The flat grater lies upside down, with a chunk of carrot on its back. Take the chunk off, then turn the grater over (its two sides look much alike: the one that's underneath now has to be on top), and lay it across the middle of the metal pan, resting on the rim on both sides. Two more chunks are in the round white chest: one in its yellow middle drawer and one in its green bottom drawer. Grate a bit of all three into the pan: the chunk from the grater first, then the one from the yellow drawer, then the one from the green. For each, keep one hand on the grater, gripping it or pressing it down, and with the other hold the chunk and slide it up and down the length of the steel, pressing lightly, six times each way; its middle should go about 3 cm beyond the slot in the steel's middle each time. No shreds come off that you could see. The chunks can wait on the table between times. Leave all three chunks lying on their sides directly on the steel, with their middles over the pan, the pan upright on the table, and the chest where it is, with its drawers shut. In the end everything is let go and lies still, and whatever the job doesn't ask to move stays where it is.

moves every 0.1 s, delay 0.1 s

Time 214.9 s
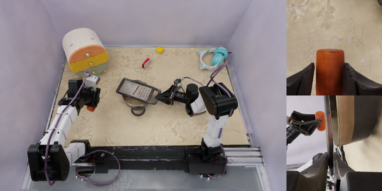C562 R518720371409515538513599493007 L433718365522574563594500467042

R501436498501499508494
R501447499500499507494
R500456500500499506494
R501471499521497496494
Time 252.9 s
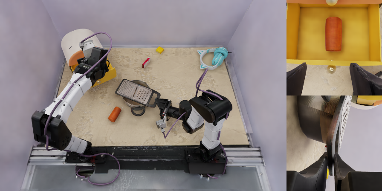C562 R516726366411522539480403510009 L434687390460558571588502548066

hold
L493506512498500499500
L487513524496500497500
L488513525495500497500
L486518529494501497500
L489517530495503497500
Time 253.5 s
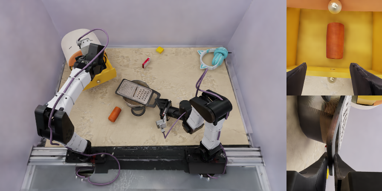C562 R516726366411522539480403510009 L430690396459562567586502551066

L487518535495503497500
L489514527496503498500
L492521522497503498500
L496523517498504498500
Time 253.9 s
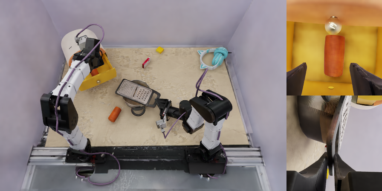C562 R516726366411522539480403510009 L426697404461568563586502551066

L498520514500504499500
L499524510500503500500
L499525505
L499528502
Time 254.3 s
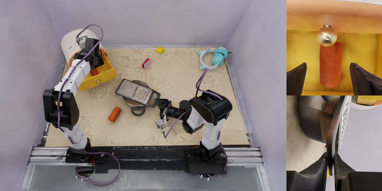C562 R516726366411522539480403510009 L425701408464569563587500550066

L499527500
L499524501
L499521500
L498520500
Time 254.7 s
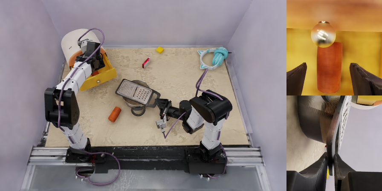C562 R516726366411522539480403510009 L425707408464568563587500550066

L498520499
L498521498
L498521498
L498518498
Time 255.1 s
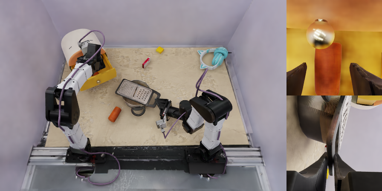C562 R516726366411522539480403510009 L426709409464568564587500549066

L498515498
L498513497
L498512496
L498512496498502501500
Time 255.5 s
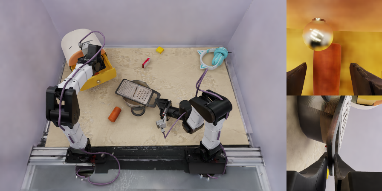C562 R516726366411522539480403510009 L426710409464568564587499549066

L498512496498502501500
L498510497
L498505499
hold
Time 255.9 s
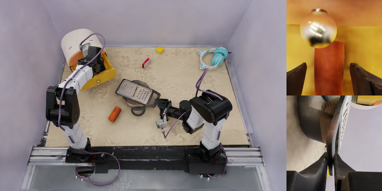C562 R516726366411522539480403510009 L425713408464569563588501548066

hold
hold
hold
hold
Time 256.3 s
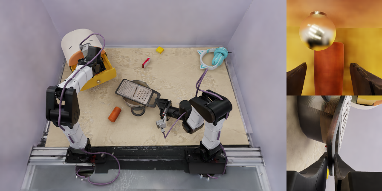C562 R516726366411522539480403510009 L425713408465568564588501548066

hold
L500501499499500500460
L500501499499500500460
L500501499499500500460
L500501499499500500460
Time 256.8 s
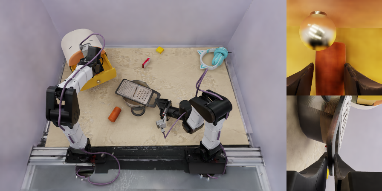C562 R516726366411522539480403510009 L425713408465568564588501548044

L500501499499500500460
L500501499499500500460
L510490506
L519479513
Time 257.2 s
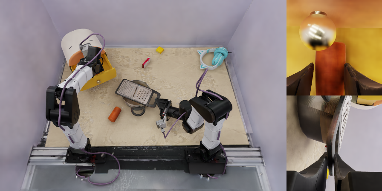C562 R516726366411522539480403510009 L425713408465568564588501548044

L526459519
L530441522
L523424513504499500490
L513419501503499501490
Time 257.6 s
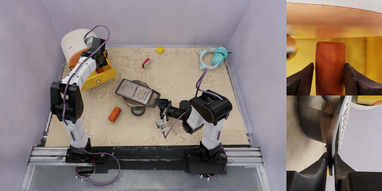C562 R516726366411522539480403510009 L432705415467570563589501545044

L522443479501507502490
L536468465499516503490
L554491454498524503490
L562492452500530502490
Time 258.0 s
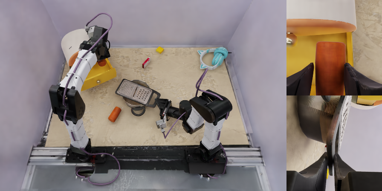C562 R516726366411522539480403510009 L440691412472570566593501538044

L564486457504532499490
L564482464508532497490
L565484467509532496490
L567489468508533496490
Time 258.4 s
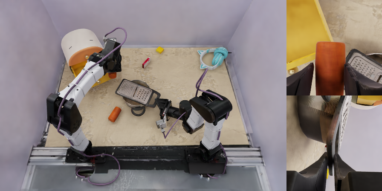C562 R516726366411522539480403510009 L459694397492574567600504507044

L564501470508531496490
L561509472508529495490
L554520476508526495490
L550523481508524494490
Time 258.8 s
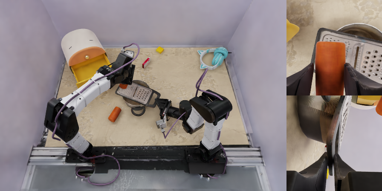C562 R516726366411522539480403510009 L476703385513575565597504477044

L538518492509516493490
L527512501510510492490
L519498509510505492490
L515489511510503493490
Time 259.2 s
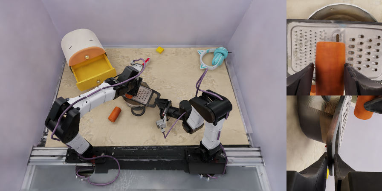C562 R516726366411522539480403510009 L483715379523575562592503462044

L514484510509502494490
L512485508507502495490
L510487505506502496490
L509489504505502496490
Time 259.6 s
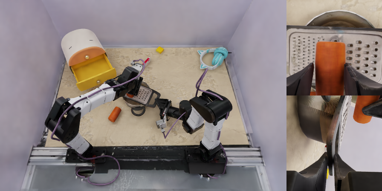C562 R516726366411522539480403510009 L485714381525572565592502461044

L508489503504502496490
L506491502503501497490
L503493501
L502494500
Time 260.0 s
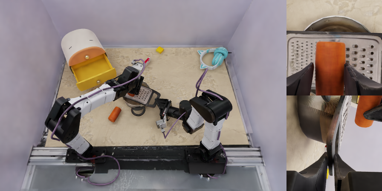C562 R516726366411522539480403510009 L486713382528570566592501460044

L500495500
L499496500
L499497499
hold
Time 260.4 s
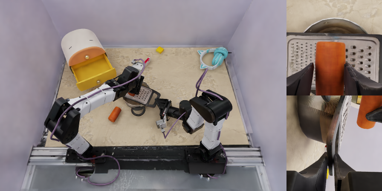C562 R516726366411522539480403510009 L487712382528568567592501460044

hold
hold
hold
hold
L499502499
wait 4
L500511500
L501522501
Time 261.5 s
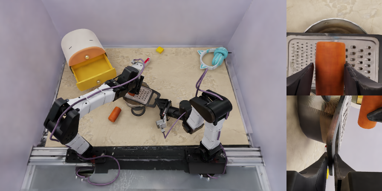C562 R516726366411522539480403510009 L487712382529568567592501460044

L502526501
L504525504
L500525499497500502490
L494526493494500505490
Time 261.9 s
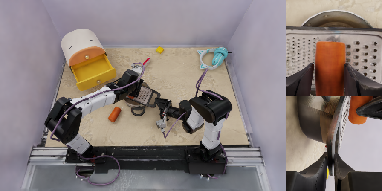C562 R516726366411522539480403510009 L486718381528569566592501460044

L480524499495503509490
L467524506497506513490
L456524512498508516490
L455524511498507516490
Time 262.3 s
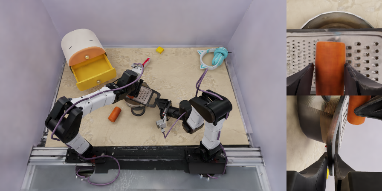C562 R516726366411522539480403510009 L485718382530569566590503456044

L477522497494502511490
L502523482491498505490
L520525472489494500490
L522525472488494499490
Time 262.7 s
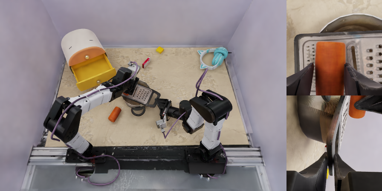C562 R516726366411522539480403510009 L480718386527568568589508456044

L528524469487492496490
L530526470486490494490
L536527468485489492490
L531529471485491493490
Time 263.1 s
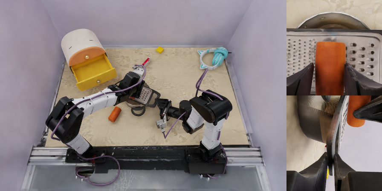C562 R516726366411522539480403510009 L489719380528567568592501461044

L505531484487496500490
L479530497490501508490
L462529505492506513490
L461528505493506515490
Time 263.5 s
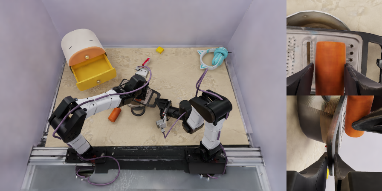C562 R516726366411522539480403510009 L495719378531567568593494463044

L451530508495507518490
L446528508496508521490
L440527510497509523490
L445525507496508521490
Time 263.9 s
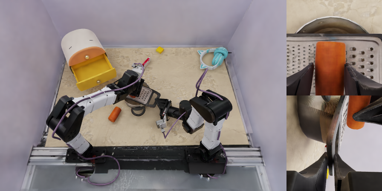C562 R516726366411522539480403510009 L486719384531567567590501457044

L474526492493503514490
L501527478490499507490
L519527469488495501490
L521527469487494499490
